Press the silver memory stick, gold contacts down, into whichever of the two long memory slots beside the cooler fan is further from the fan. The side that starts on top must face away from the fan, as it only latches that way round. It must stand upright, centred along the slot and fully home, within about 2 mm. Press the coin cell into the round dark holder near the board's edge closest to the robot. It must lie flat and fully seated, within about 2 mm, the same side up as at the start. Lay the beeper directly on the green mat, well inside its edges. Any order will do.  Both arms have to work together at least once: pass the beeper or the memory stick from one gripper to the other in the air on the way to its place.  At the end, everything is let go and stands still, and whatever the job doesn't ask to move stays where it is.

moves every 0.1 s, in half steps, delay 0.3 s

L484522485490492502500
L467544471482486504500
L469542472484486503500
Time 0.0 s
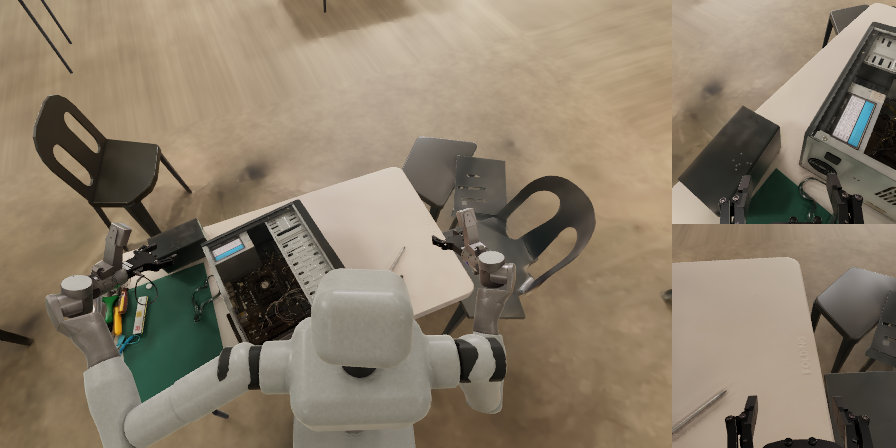C558 R585776412474560576595503530070e590764287 L370743381538557572589499454071e387722264

L467542471484486503493e499472478
L462548467480484505493e497466479
L470544468480486505500
L469542470482486504500
L465548468480484505500
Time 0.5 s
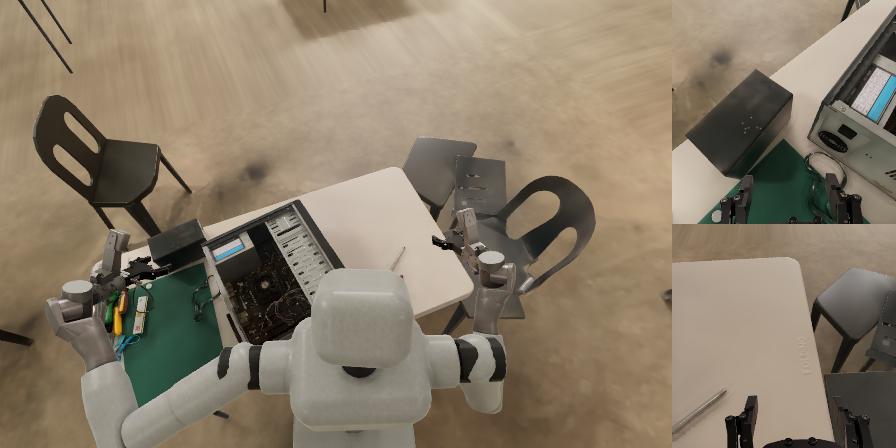C558 R585776412474560576595503530070e590764287 L361753374527569567594495467065e387719261

L469544470482486504500
L469544470481486502493e495476498
L462550467479484503493e491474500
L470542470482486504495
L471544471482486504495
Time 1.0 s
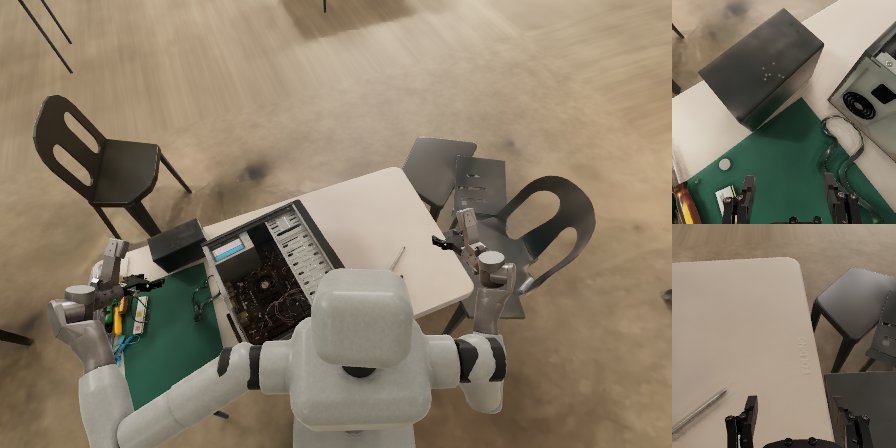C558 R585776412474560576595503530070e590764287 L354763367517579559598494479063e386716260

L465550468479484503500
L469544470481488502500
L469542470482488504500
L466544470480486505500
L471542471482486504500
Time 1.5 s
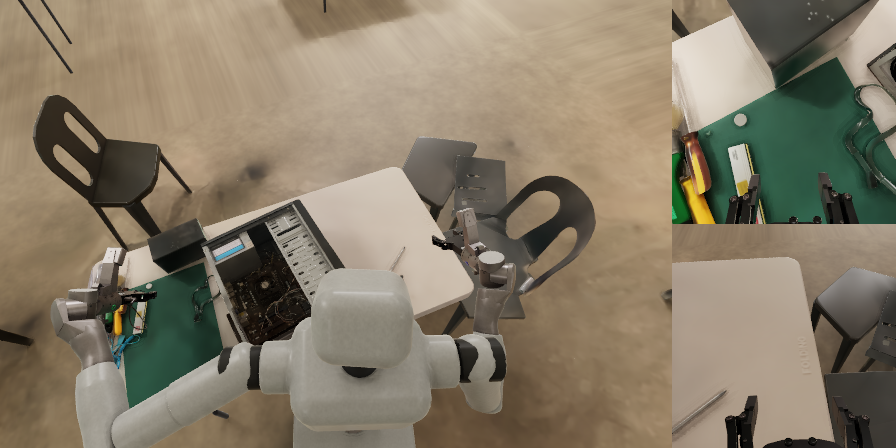C558 R585776412474560576595503530070e590764287 L345776359507589545600495494055e385712261

L484524485490492502500
L488518488494494501493
L485520487492494502493
L485520487492494502495
L489516492494494501500
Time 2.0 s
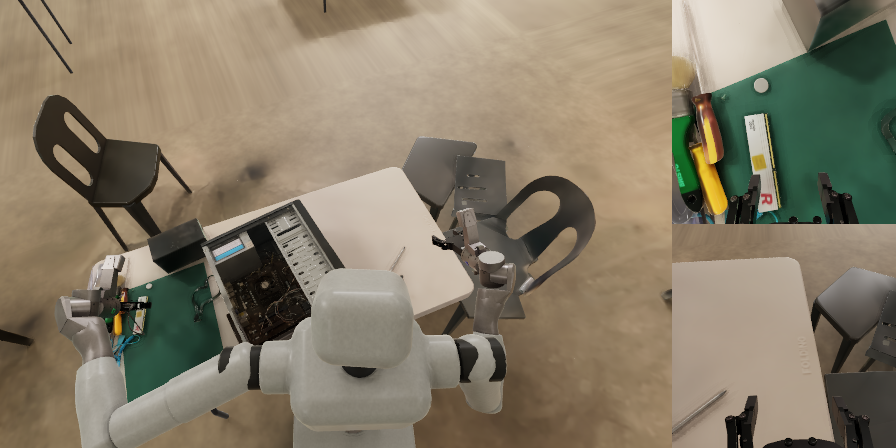C558 R585776412474560576595503530070e590764287 L339783354501594535600498504053e383711264

L492514493496494500500e493486510
L493510494496496500500e494484507
L491510491494498501500
L492508493
L494510492496498500500
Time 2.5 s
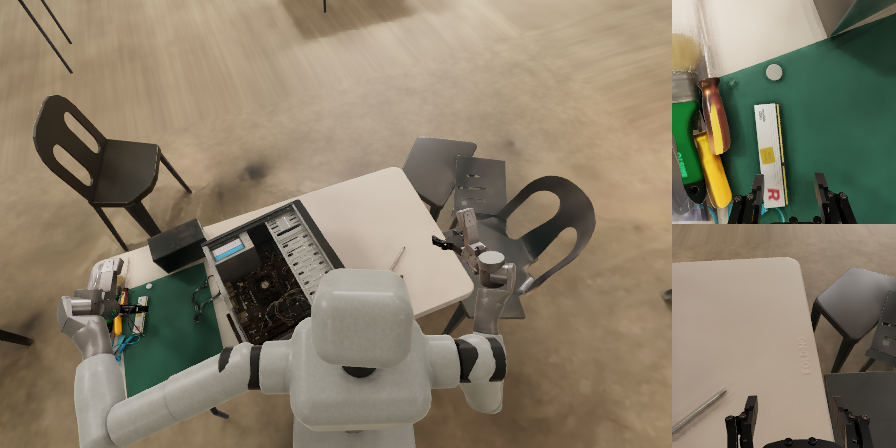C558 R585776412474560576595503530070e590764287 L336788351498596529600499509048e382710266

L495510494496496500500
L496506497
hold
hold
hold
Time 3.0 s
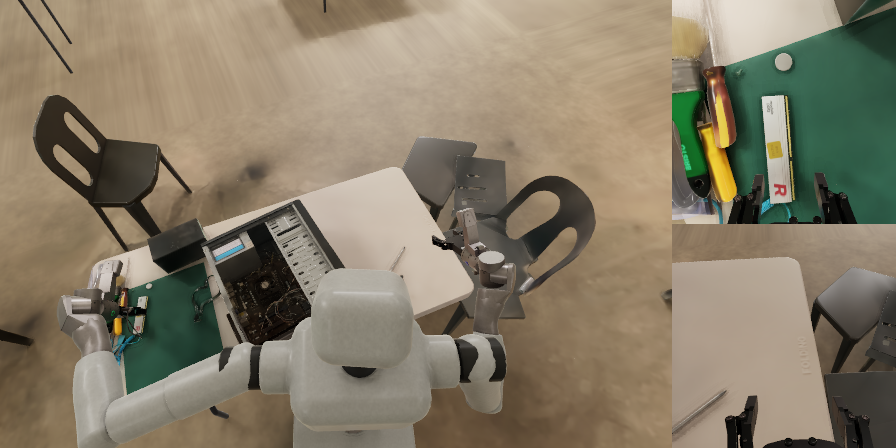C558 R585776412474560576595503530070e590764287 L334790349497597526599500511048e382709267

hold
L499504503
L498510505
L497510504
L499506503
L497506504500498500500
L497508504
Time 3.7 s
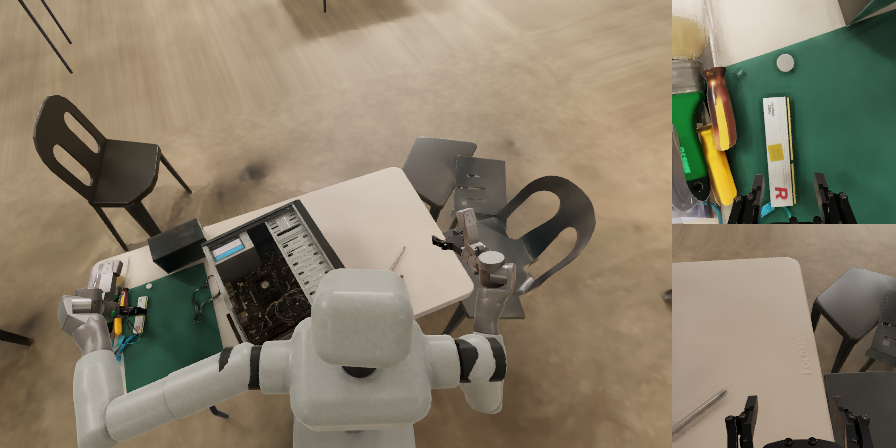C558 R585776412474560576595503530070e590764287 L334791350497597526599500512048e381709268

L497510504
L497508504
L497508504
L497508504501498502500
L498510505e495486509
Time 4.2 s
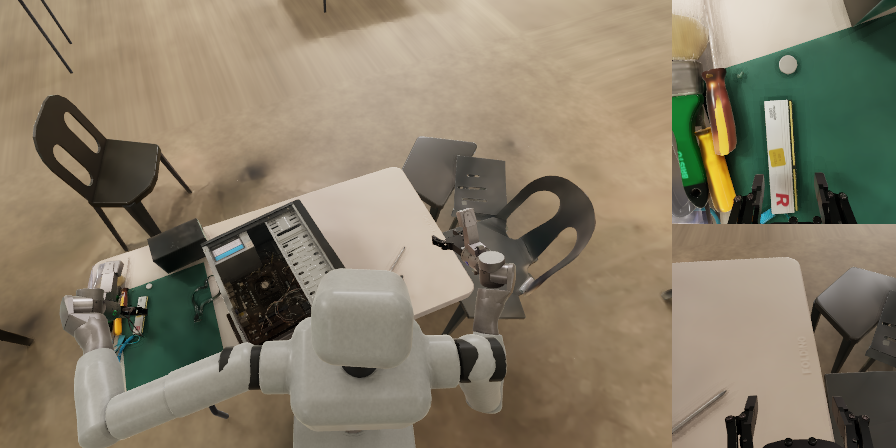C558 R585776412474560576595503530070e590764287 L333793351497597526599499512048e381709269

L502506504e495484509
L495508498
L494508501
L496510502498498501500
L497506504
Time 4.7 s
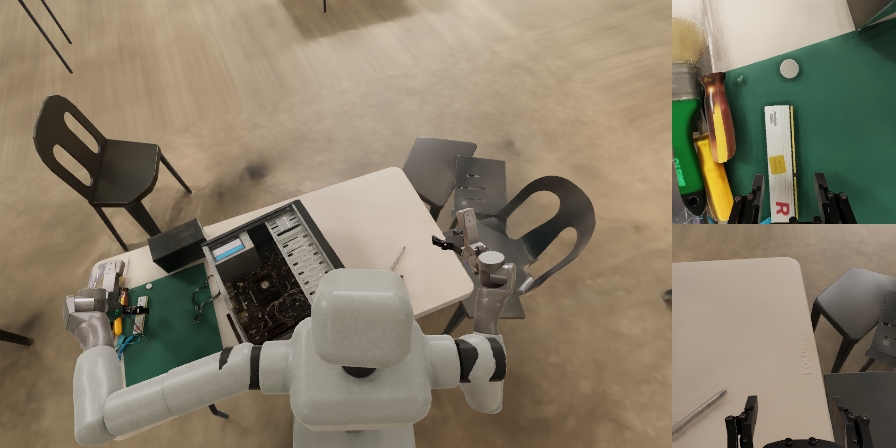C558 R585776412474560576595503530070e590764287 L333795352496596526599500513048e380707271

L499506503
L497510504
L495512504
L497506504
L497506504500498500500
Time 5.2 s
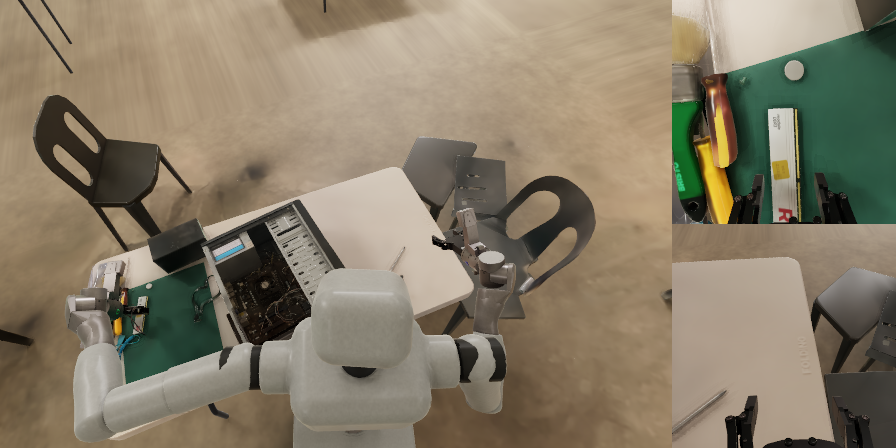C558 R585776412474560576595503530070e590764287 L332797352496597526599500514048e380707273

L497508504
L497510504
L497506504
L497506504
L497510504500498500500
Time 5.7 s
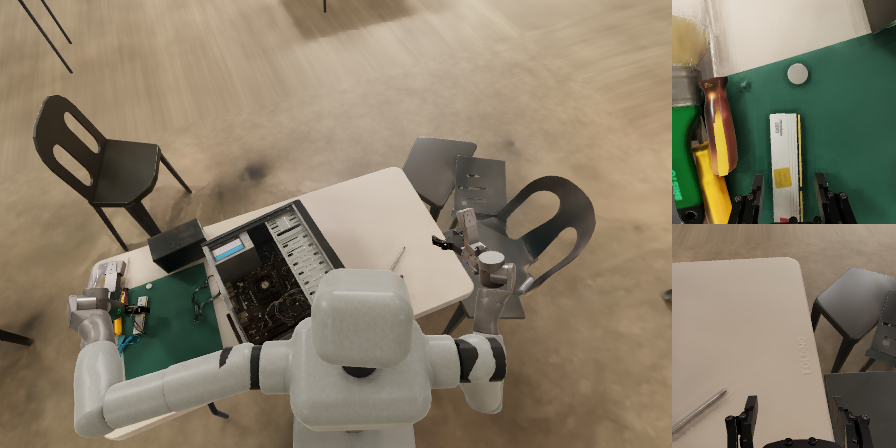C558 R585776412474560576595503530070e590764287 L332799354496597526599500515048e379707275

L496510502
L498506501
L498506501
L500508500e497490508
L500508500
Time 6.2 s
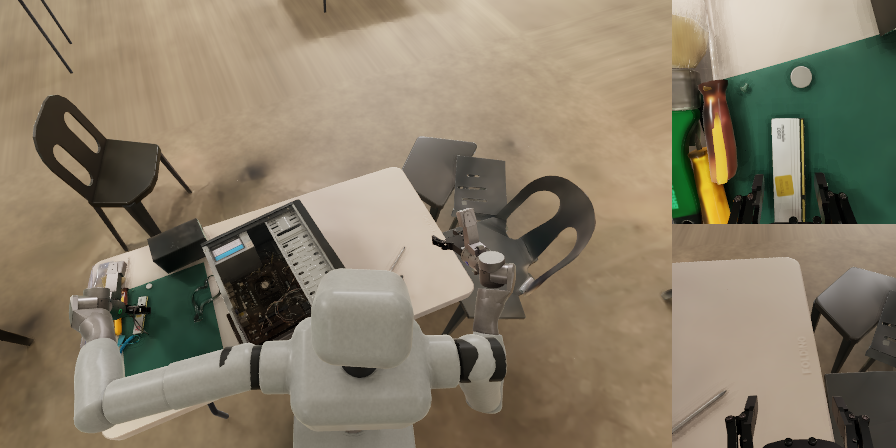C558 R585776412474560576595503530070e590764287 L331801354496597525599500516048e379706276

L498508496
L499508498
L500506496
L500500500
hold
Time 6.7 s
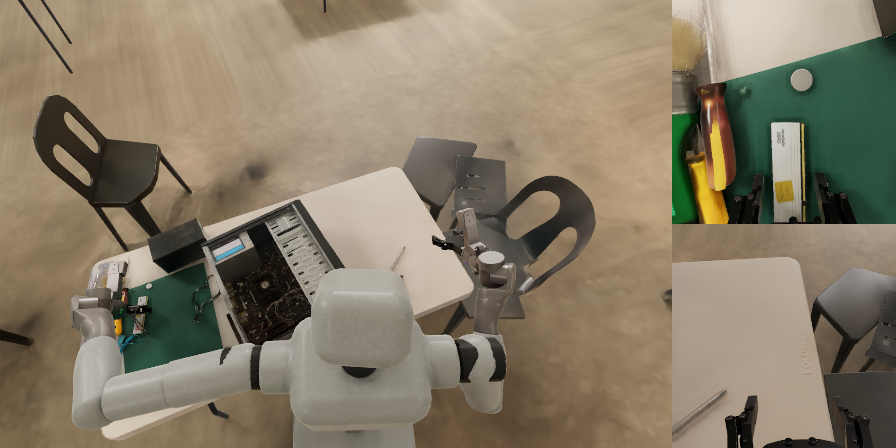C558 R585776412474560576595503530070e590764287 L331802355495596526599500516048e378705278

hold
hold
hold
L500500500502500499491
L501504502503500501491
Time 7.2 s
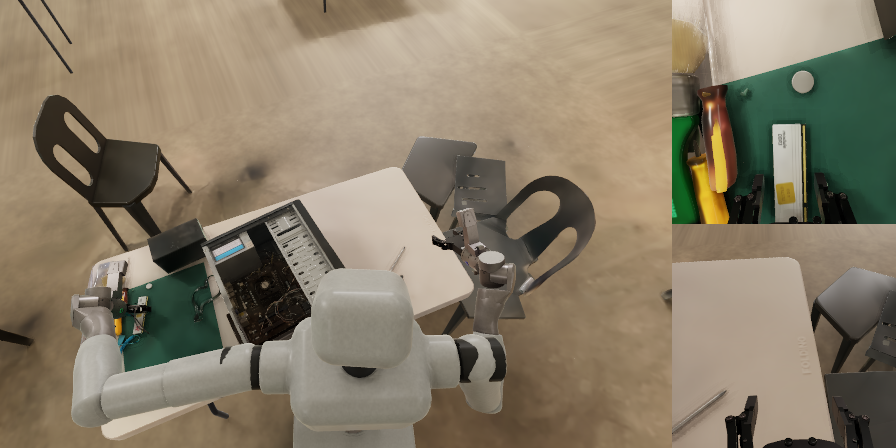C558 R585776412474560576595503530070e590764287 L331802355495597526599501516048e378704279

L500504500501500502494
L502504499
L504502498
L503502496
L502506499499500498492
L502508499499500498492
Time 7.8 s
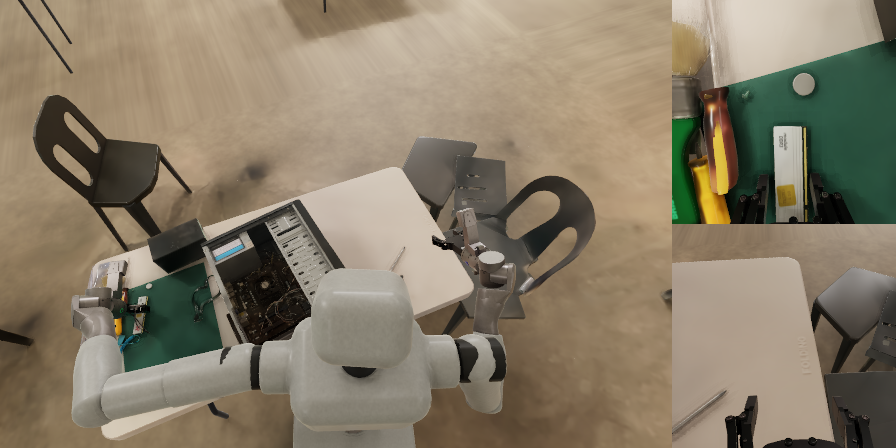C558 R585776412474560576595503530070e590764287 L331802356495596526599501516039e378705278

L503506496500500500495
L503504496
L505504496
L505504496
L504498494497500499486
L504498494497500499486
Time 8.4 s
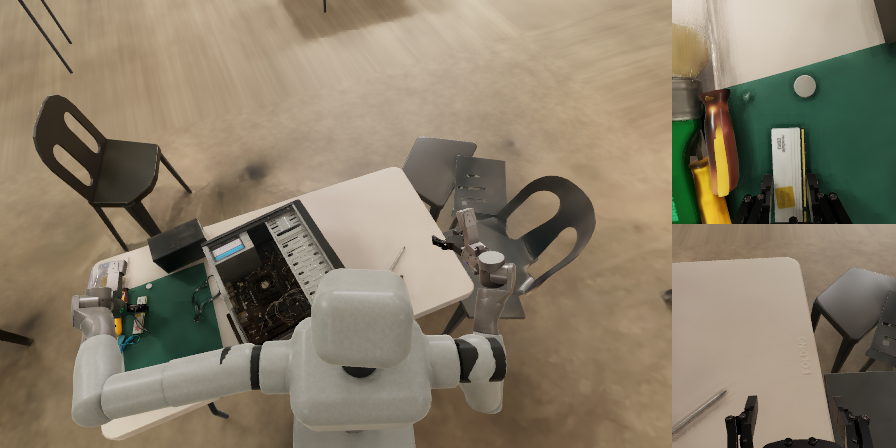C558 R585776412474560576595503530070e590764287 L330802356495596527599501516032e378705279

L501498497500502500488
L499498498500502500488
L498498501500500500488
hold
L496502502
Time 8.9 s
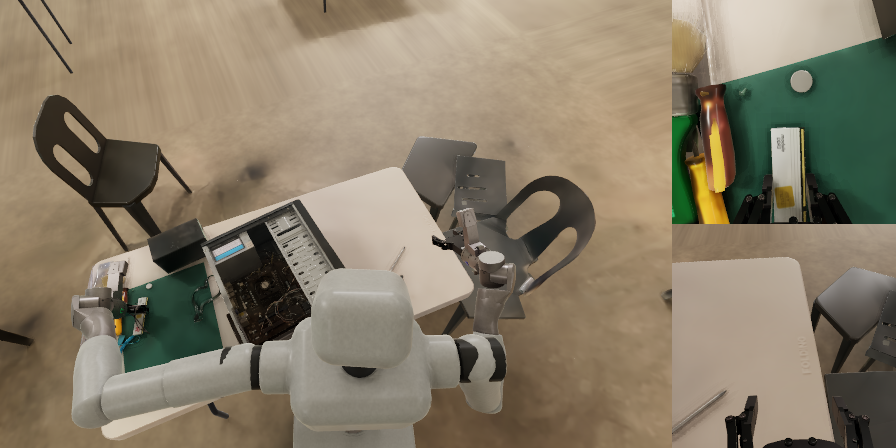C558 R585776412474560576595503530070e590764287 L331802355496597526599500516030e378705278

L499506503
L499508503
L500500500
L500500500
hold
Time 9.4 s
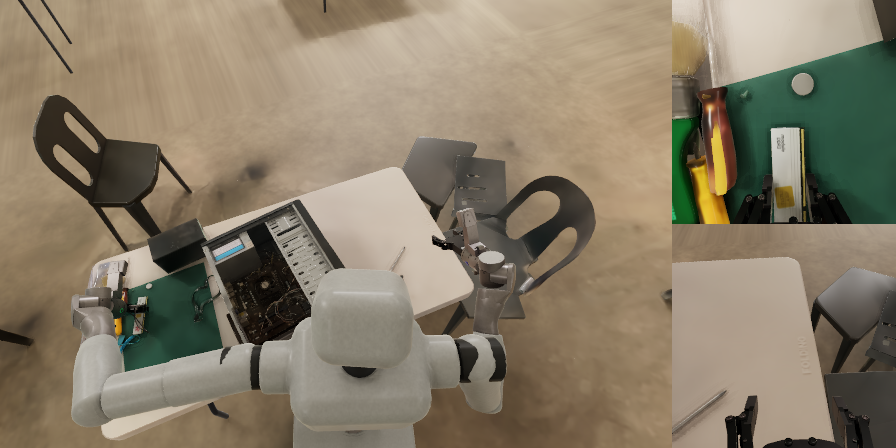C558 R585776412474560576595503530070e590764287 L331802356495596526599500516030e378704279

hold
hold
hold
hold
hold
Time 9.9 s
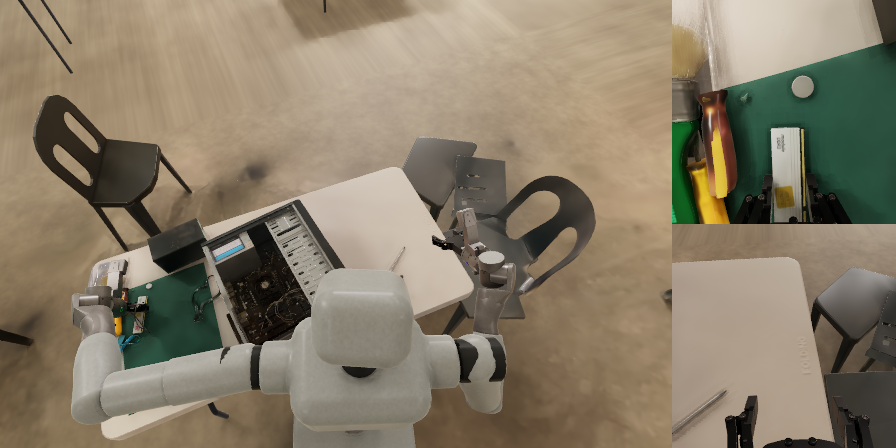C558 R585776412474560576595503530070e590764287 L331802356495596526599500516030e378704279

L500470500
L500440500
L500452509
L501454517510500502490
L500442518512502501490
L501444522512502501490
R487490500504498503500 L499446531516502501490
R476480500507498506500 L502444541521502501490
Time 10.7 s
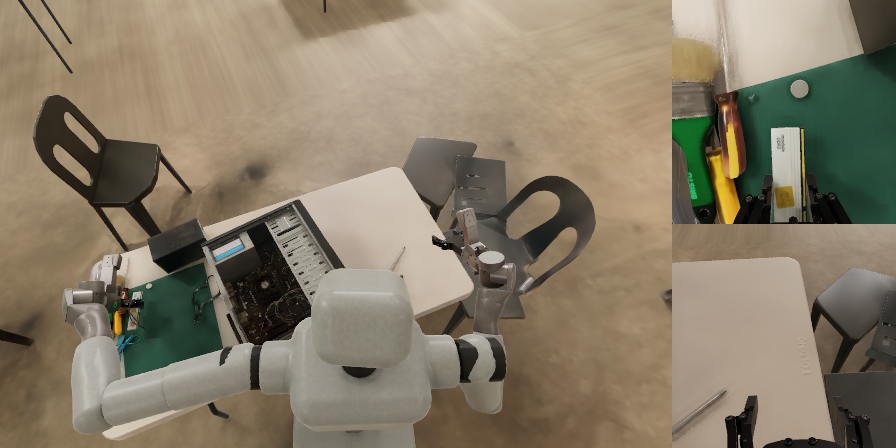C558 R585776412474560576595503530070e590764287 L331792357495596528599500515030e379706275

R470474501508496507500 L498438547523502502490
R480484500506498504500 L499458531516502501490
R480484500506498504494 L505458529516504501490
R475480498507498506494 L511446537520506500490
R470474501508496507500 L512436545524506500490
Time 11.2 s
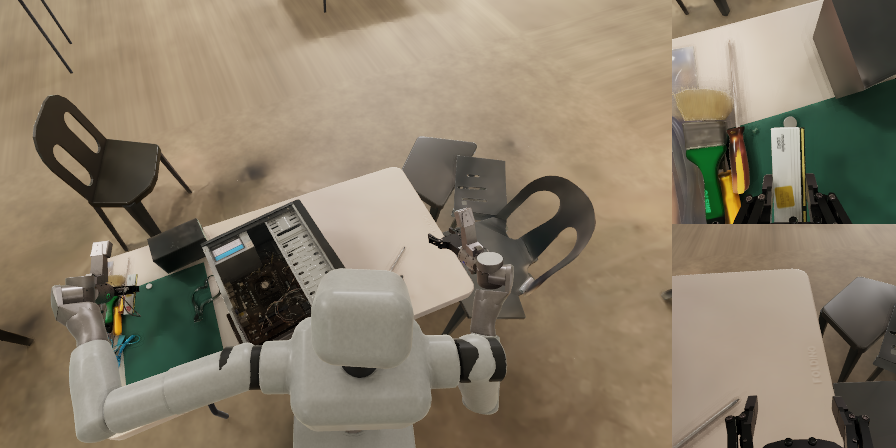C558 R581773412471556578595505532070e588765287 L331778366495591542599499514030e380707272

R480484500504498505500 L505458531518502500490
R478482499506498504500 L513458527517504499490e503498492
R471476500509496505500 L519448535522506496490e503498492
R467474500508496507500 L521440541525508497490
R467474500508496507494 L526442537524508495490
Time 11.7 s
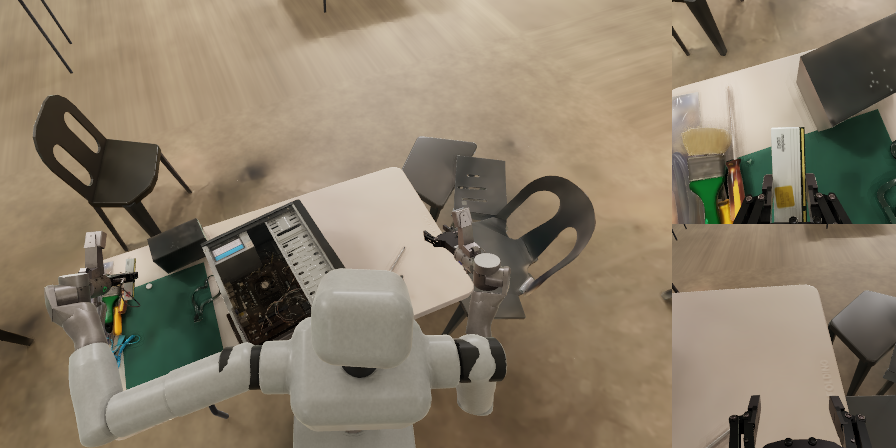C558 R576768412467550580594507534065e584766286 L334767375498583556600496509030e381709270

R465472501510496507494 L533440538523508493490
R467474500510498507500 L532444536523508493490
R467474500508496507500 L538444533523510493490
R465474501508496507500 L543446531523510493490
R467472500510496507500 L542450529523510493490
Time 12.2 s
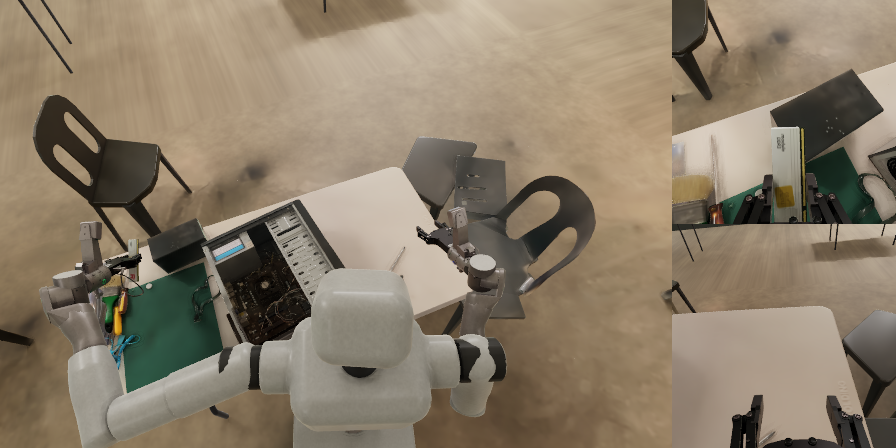C558 R568761412462542583592509537060e580767286 L341753384506569572600491501030e382710268

R467472500510496507493 L548454526523510492490
R467474500508496507493 L555458523522510490490
R467476500508496507495 L554460521522510490490
R467474500510496507500 L555462519520510491490
R467474500510496507500e498500492 L559464519520510491490
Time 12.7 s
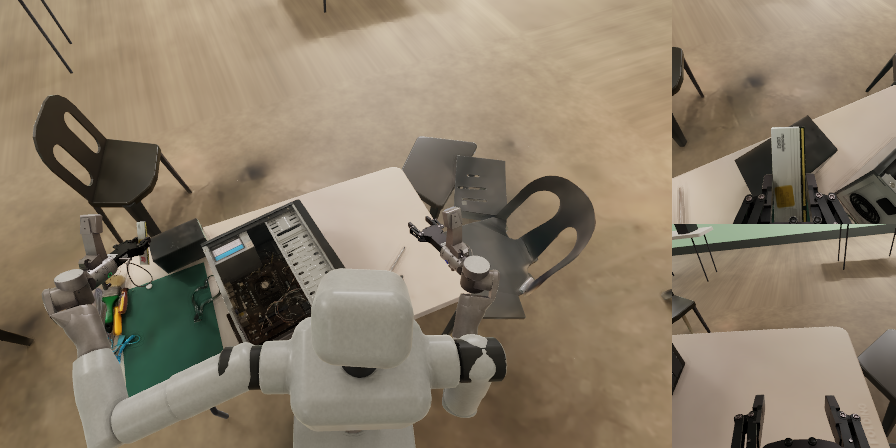C558 R559754412457532584590512542054e575767285 L354740393519551584598484488030e383714267

R467476500508496507500e505498491 L564464519522510490490
R479488499 L537478509513506494490
R479488499506498504493 L539480508511506495490
R473482499509498505493 L556472511516508492490
R466480498508496507500e501498493 L568470514519510489490
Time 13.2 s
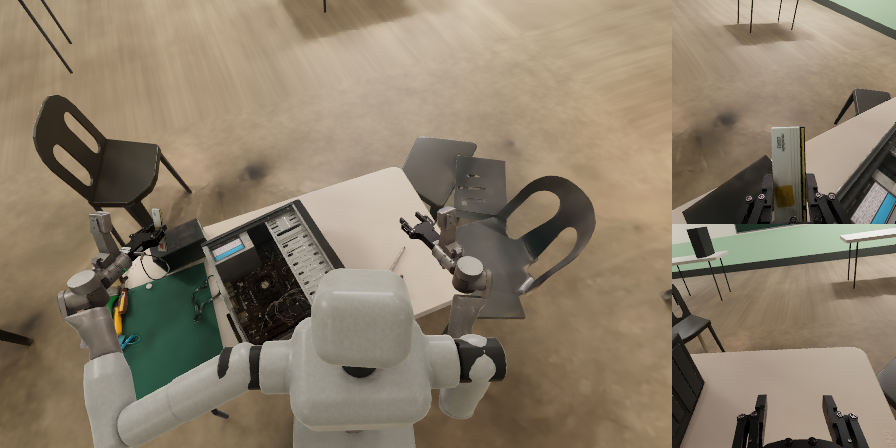C558 R552749413453524585588514545053e573768284 L366732397529535589595479478030e385718265

R478486499504498505500e514498496 L542482509512506492490
R478488499505498502500 L543484507511506495490
R471482498509496505500 L557476509516508492490
R466480498508496507500 L571474511518510492490
R478488499505498506500e512498497 L545484506511506495490
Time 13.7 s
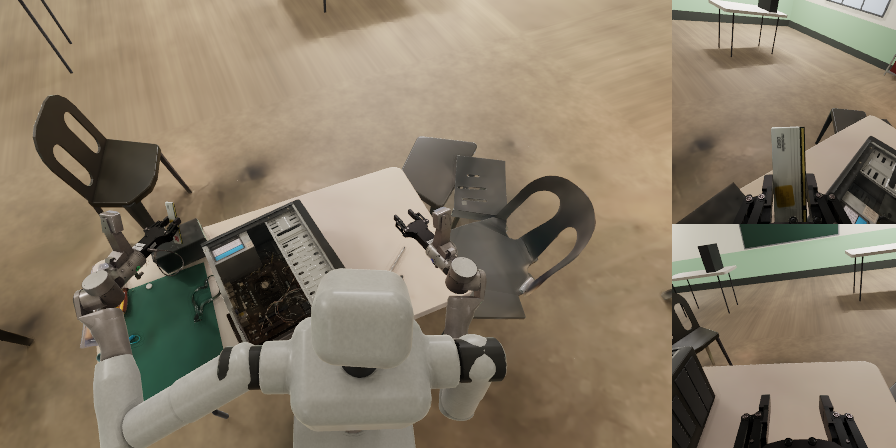C558 R546745413451517585587515547046e573767283 L379727400536522590592476469030e386722264

R476486500505496506494e516498497 L546484505510506493490
R471490498506496504494 L559478508514506491490e512528503
R467484500510496507500 L574478507516508492490e513530505
R478490499504498505500 L548482504511506495490
R476492500504498505500e515498500 L548486504509506496490
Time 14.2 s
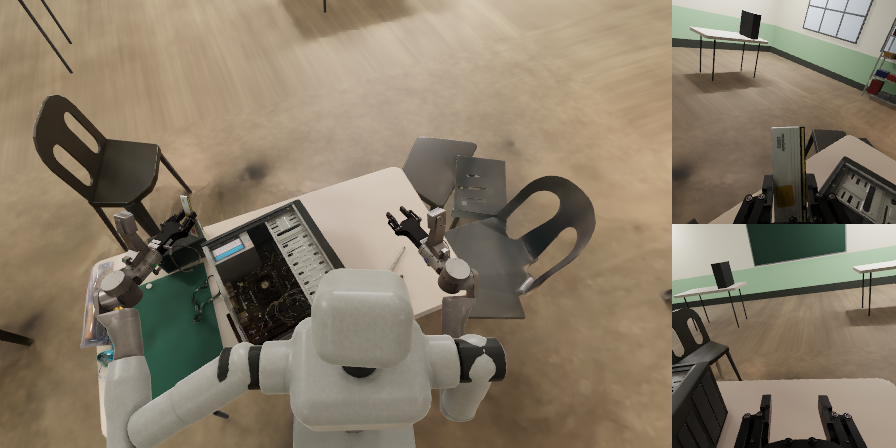C558 R539740413448509585585516551043e573767283 L392722402543508590588474460030e388726264

R470484501510496507500e518498500 L561482507514506496490
R463488497507494506500 L573482506515508493490
R478494499 L547488502509504496490
R476490500507498506500 L548488504509504496490
R470486501510496507500e509500505 L562484506512506497490
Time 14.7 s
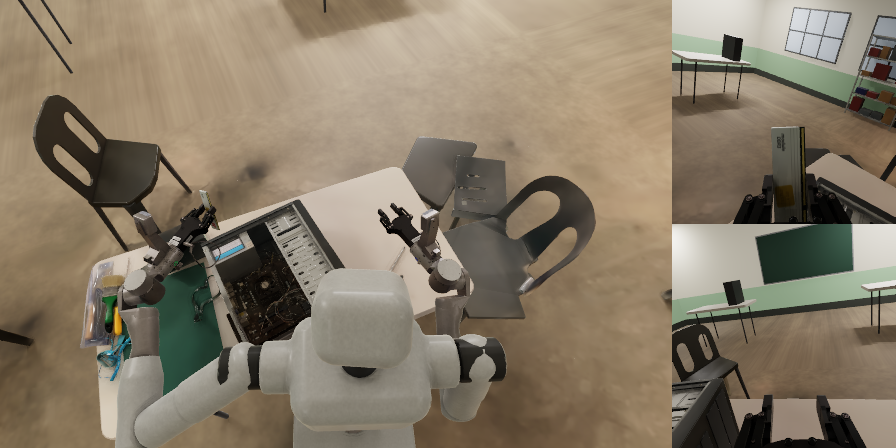C558 R532736413445500583582517554041e574767283 L407718404548496588584475453030e390730265

R462488500508496507500e514500507 L575484505514508496490
R476492500506496504500 L548488504508504498490
R475494498506496504495 L548490504509504500490
R471490500507496506495 L562484506512504501490
R463488502508496507500 L576484507513506500490
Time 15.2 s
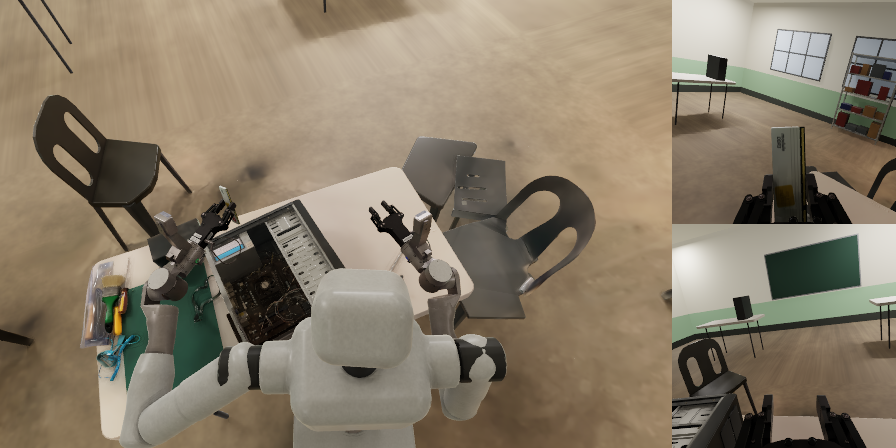C558 R525733413443491582580517557041e574767284 L422714405552486585581476447030e391733267

R477492502506498504500e511500510 L552488502509506500490
R476494500506498504500e518500511 L551490505507506501490
R469490499509496505500 L561484509511504504490
R462490498508494507500 L576484507512506503490
R476494500505496506500 L552488502509504500490e506516522
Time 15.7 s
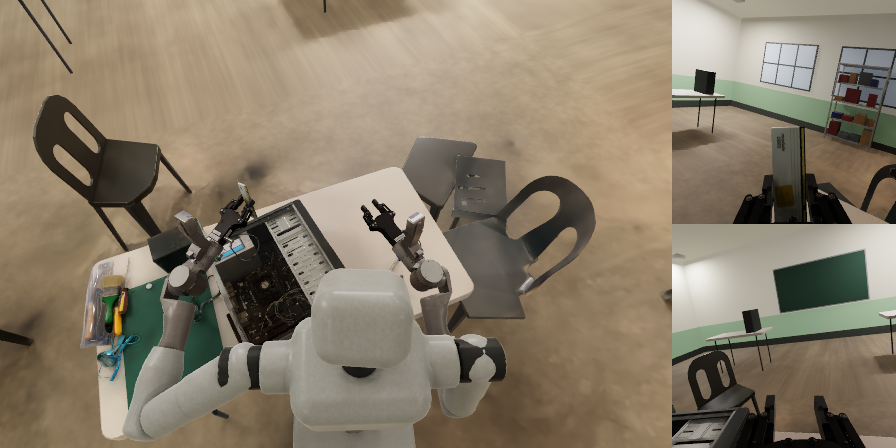C558 R518730413442483579578516561037e573768285 L436712407554479581579481442030e391735272

R474494501507496506500 L551488505509504505490e506516526
R468490502510496507500e508500518 L561484509511504508490
R462490500508496507500e510500522 L573480510512506507490
R475496498504498503500 L549484506509504505490
R476494500506496504495 L549484506507504506490
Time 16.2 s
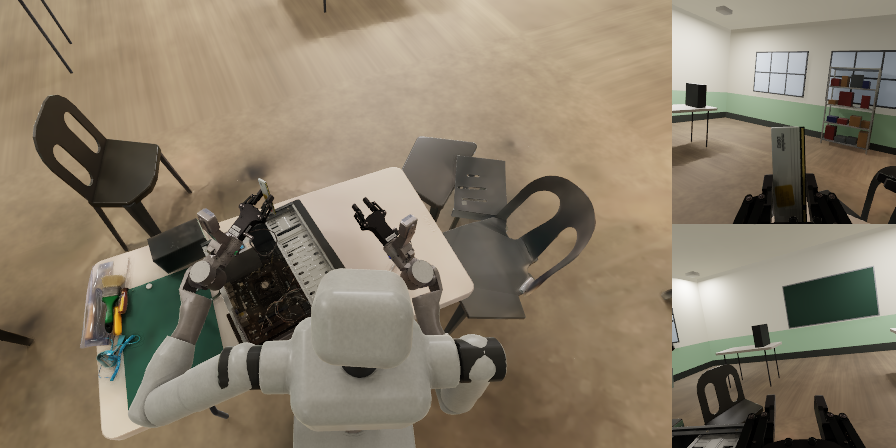C558 R511727413440473576574517565037e572768288 L451710409558475578578489438030e391738280

R470490501510496507495 L562484511510504511490
R463492502510496507500 L574480512512506512490
R473494499504496505500e509500520 L547484507508504507490
R474494501504496505500e515498524 L544484510507502510490
R469490499509496505500 L559484517509502515490
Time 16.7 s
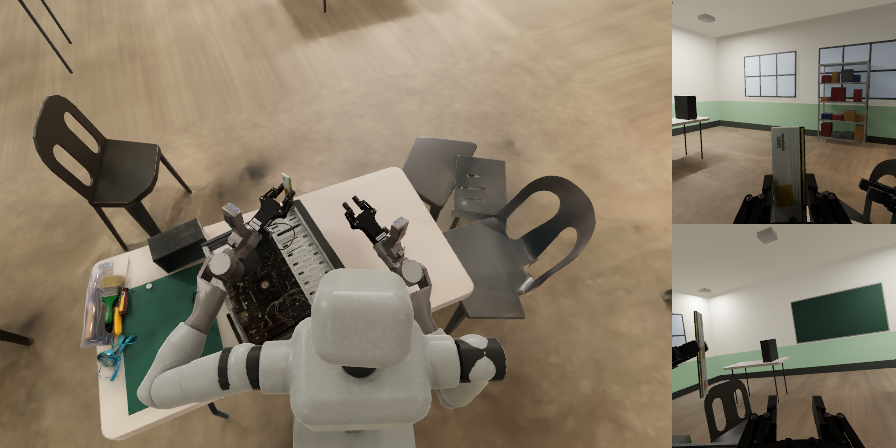C558 R503725413440465572572516568032e572768292 L467707412563474573576500435030e392741290

R465492501510496507500 L565480516511506515490
R476494500506498504500 L543484511507504510490
R478496501504498503500e507498521 L533486509504502509490
R480494500504498505500e513498523 L534488511505502511490e517510532
R479496499505496502500 L531488510507502510490e517510532
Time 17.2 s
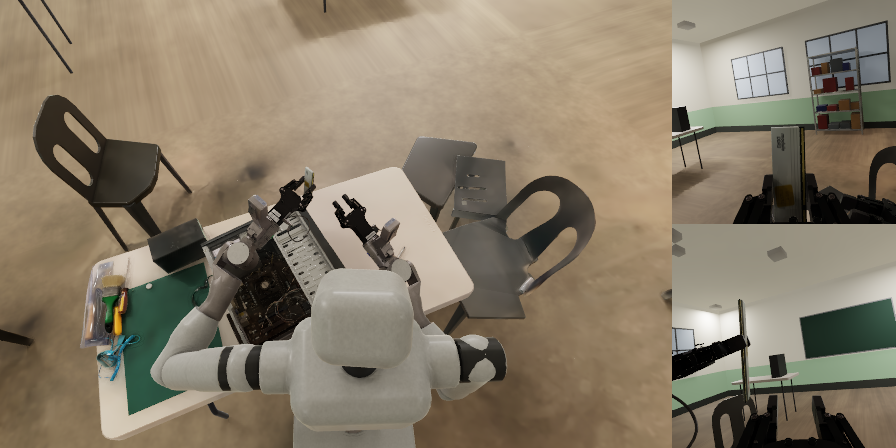C558 R497724413440458568569515570032e571768296 L479705415567476570573511433030e395744300

R485496500 L524488509506502508490
R489496501504498503500 L519490507503502507490
R491496500 L516492506503500505490
R491500500e514496516 L513494505503500505490
R491498500503500501500e517496518 L511494504
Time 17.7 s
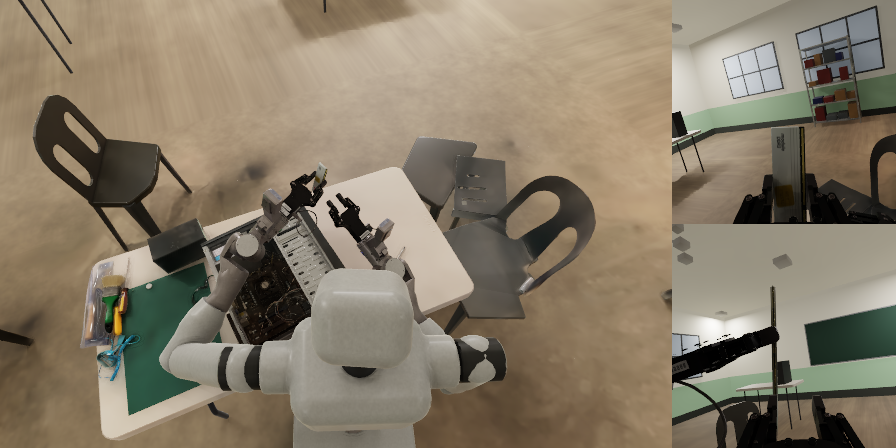C558 R493722413440454565568514572032e572768300 L486703417571480568571520432030e398745307

R491498500 L511492504504500503490
R492498502501498502500 L511494504504500505490
R494498501 L509494505
R496500500 L505496502
Re508498507
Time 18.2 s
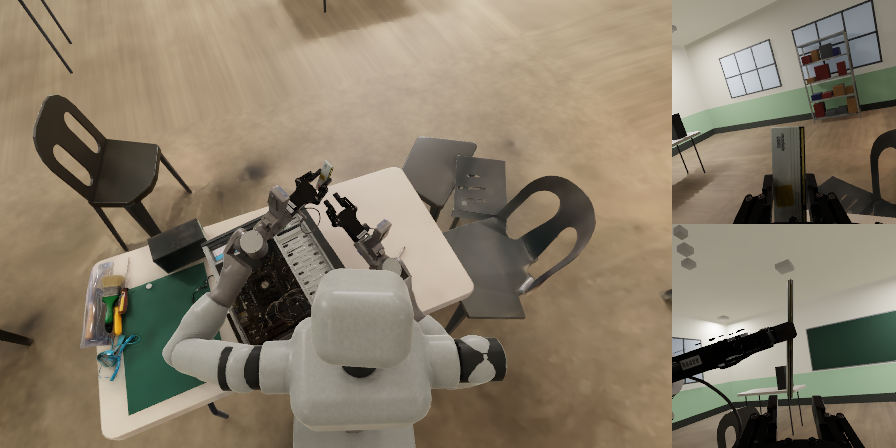C558 R492722413440452564567514573032e573768303 L489702418572482567570523432030e399745310

Re508498507
hold
hold
hold
R489492514502500499493
